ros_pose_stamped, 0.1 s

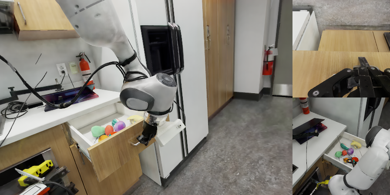R 528 15 74, 2 49 -87, -100 -1 -3, 0. Camera 185 -437 458, 62 73 -29, 72 -68 -15
pose: {position: {x: 0.5277, y: 0.0147, z: 0.0739}, orientation: {x: -0.689, y: 0.679, z: 0.172, w: 0.189}}
gripper: {position: 0.0002}

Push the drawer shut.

pose: {position: {x: 0.5225, y: 0.0977, z: 0.0796}, orientation: {x: -0.681, y: 0.684, z: 0.184, w: 0.186}}
gripper: {position: 0.0000}
